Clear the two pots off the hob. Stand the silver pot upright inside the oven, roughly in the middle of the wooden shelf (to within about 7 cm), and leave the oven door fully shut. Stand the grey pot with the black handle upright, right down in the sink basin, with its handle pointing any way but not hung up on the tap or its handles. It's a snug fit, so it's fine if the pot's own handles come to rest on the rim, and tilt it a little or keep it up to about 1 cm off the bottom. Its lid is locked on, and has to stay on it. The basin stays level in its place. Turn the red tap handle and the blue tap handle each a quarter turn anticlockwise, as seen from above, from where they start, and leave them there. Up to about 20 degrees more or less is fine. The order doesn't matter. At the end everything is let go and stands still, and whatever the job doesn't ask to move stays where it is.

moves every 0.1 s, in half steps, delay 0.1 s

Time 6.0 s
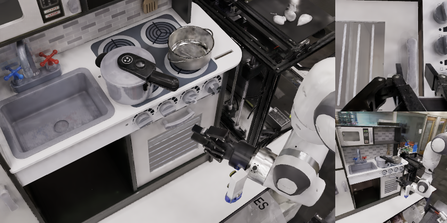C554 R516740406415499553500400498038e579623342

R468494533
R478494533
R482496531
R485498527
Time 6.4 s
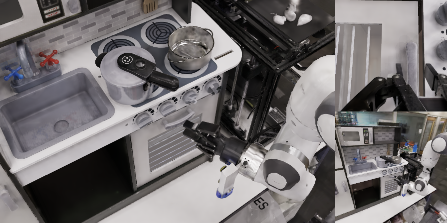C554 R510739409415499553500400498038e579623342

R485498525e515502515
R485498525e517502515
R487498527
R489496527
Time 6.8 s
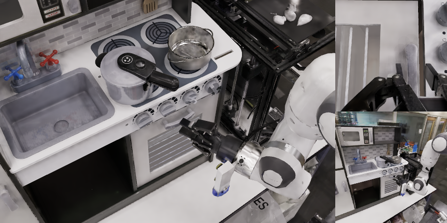C554 R508738410415499553500400499038e580623343

R487496527
R487496521
R491498520
R495500518e513502513
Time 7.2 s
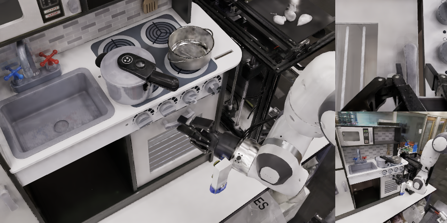C554 R507737412415499553501400499038e581623343

R497500516e515502513
R499500516
R501500516
R499500514
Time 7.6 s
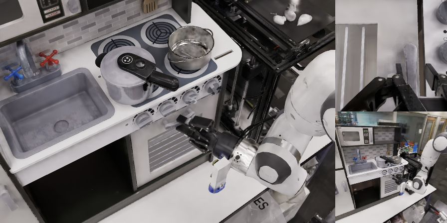C554 R506737412416499554501400500038e581623344

R498502508
R496502500
R496504496
R496504494
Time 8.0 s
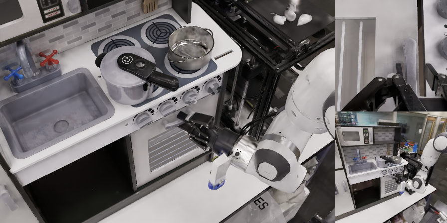C554 R506737414416499555501400500038e582623345

R498504494
R500504496
R500504498
hold
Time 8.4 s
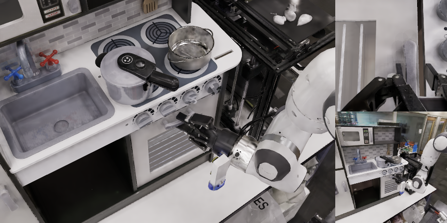C554 R506737414416499553501400500038e582623345

hold
R500504500500500500462
R500504500500500500461
R500502500500500500464
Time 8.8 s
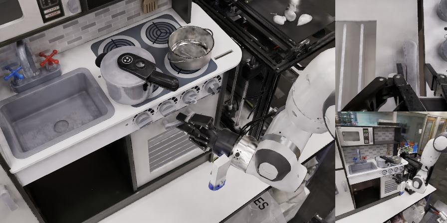C554 R506737414415500553500400500028e582623345

R498498502500500500480
R498494502500500502483
R498494502500500502483
R498494502500500502483
R498494502
R498494502
R498494502
R498494502
R502494498500496502490
R506494492500494502490
R517494481500488502490
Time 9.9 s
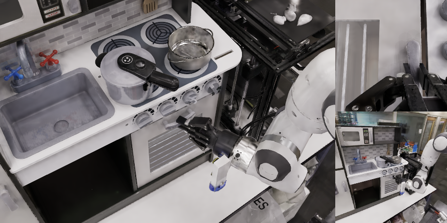C554 R506738413415500553500400500016e583624345

R528496469500484502490
R544496458500478502490
R557496449500476502490
R569496445498474502490
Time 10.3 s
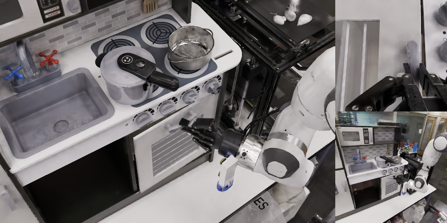C554 R509738411411500545500400499017e584624346

R577496446498474502490
R583494450496476502490
R586494454496476502490
R588494462496478502490
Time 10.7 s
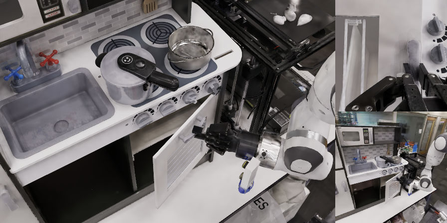C554 R518738404405500530500400498017e589624348

R588494468496478502490
R585494476496476502490
R583494482494476502490
R579494490494474502490
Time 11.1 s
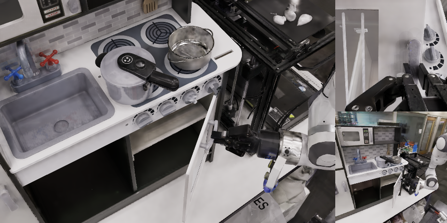C554 R530738400401501517499400498017e594624351

R576494496494472504490
R574494502494472504490
R574494506494472504490
R552492503494480504490
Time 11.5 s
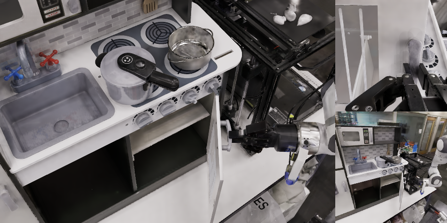C554 R542738401400502503498400498017e598626355

R548492506494480504490
R544492506494482504490
R546492508494482504490e521522525
R538492506494488504490
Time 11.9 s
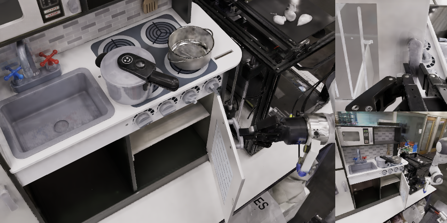C554 R548739402400501493499400498017e600630358

R536492506494490504490
R530492505494490504490
R528492503494490504490
R526492503494490504490
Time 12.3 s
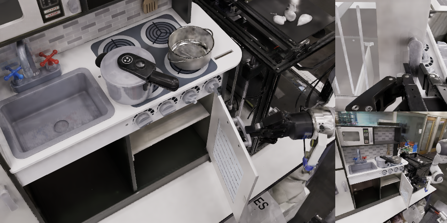C554 R552739404401501487499400498017e602632361

R524492503494492504490
R524492503494492502490
R526492505494492502490
R524492503494494502490
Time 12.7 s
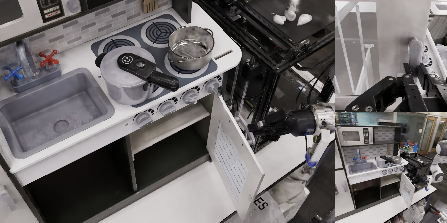C554 R554739405401501483499400498016e603634363

R520492501494496502490
R516492499494498502490
R514492499
R512492497
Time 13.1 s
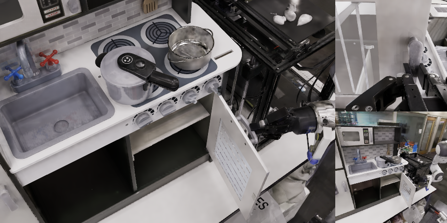C554 R555739406402501481500400498016e603635363

R510492496496500502523
R508492494496498502523
R506492494496498502523
R504498498498500500513
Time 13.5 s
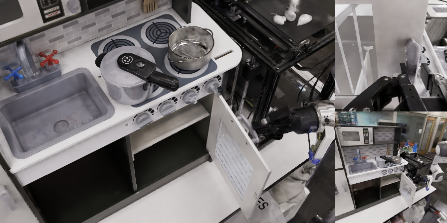C554 R557737406402499481501400500032e603635364

R500504502
R496506500
R494506500
R494506500
R494506500
R494506500
R494506500
R496506500
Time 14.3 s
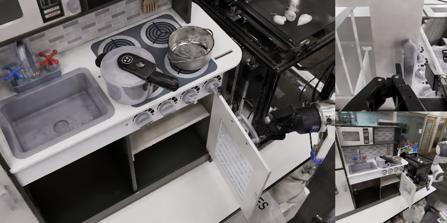C554 R557737406402499481501400501039e604635364

R496504500
hold
hold
hold
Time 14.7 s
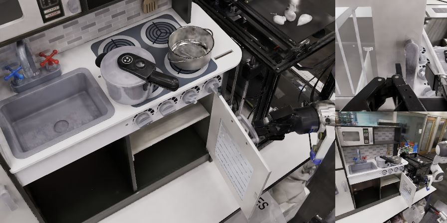C554 R557738406402500480500400500039e604635364

hold
R524498505
R546500510
R571470515
R589440518
R567392513500482490500
R536352506501464476500
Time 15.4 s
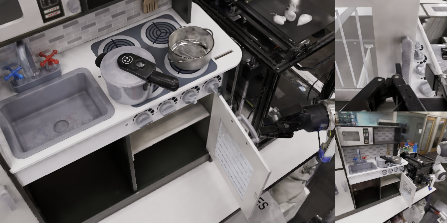C554 R565736407402501481499400500039e606634363

R486324501508448460500
R448312497514442451500
R420320492525442443500
R412338490531448439500
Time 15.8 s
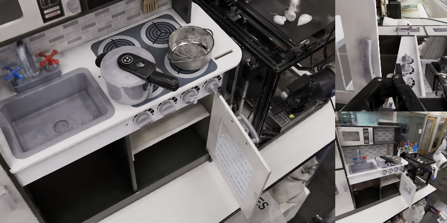C554 R564713408411517459483402495039e606623352

R412354490539454442507
R416364492545460444507
R414372496553468448510
R410374500558472453500
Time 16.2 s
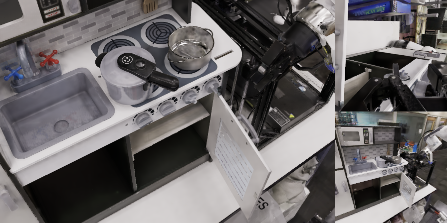C554 R549691407433551446460414469046e602612335

R400378499564478457506
R394380499570480463500
R386394498573486472506
R382404498575488480500
